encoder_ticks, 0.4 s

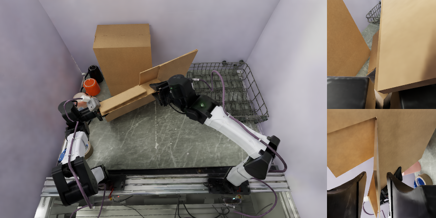R joints 53 89 94 -30 19 99, 307 61 371, 78 49 -40, -34 -21 -92, 36. L joints 25 65 34 29 82 17, 302 256 252, 54 -84 1, -81 -52 -27, 3. Camera -178 9 956, 55 2 -83, 3 -100 0
2647,3057,3117,1705,2259,3169,36,2331,2785,2433,2382,2976,2244,3

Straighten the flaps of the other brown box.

2628,3091,3130,1732,2241,3151,30,2331,2785,2433,2382,2976,2244,0
